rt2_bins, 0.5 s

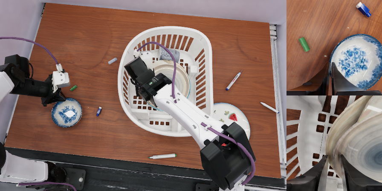R 372 22 53, 45 13 -88, 26 -97 -1, 25. L 295 338 59, 14 -61 -78, -89 -42 16, 5. Camera 144 3 778, 26 3 -96, 11 -99 0

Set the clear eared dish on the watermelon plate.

0 128 128 128 128 128 128 186 128 128 128 128 128 128 255
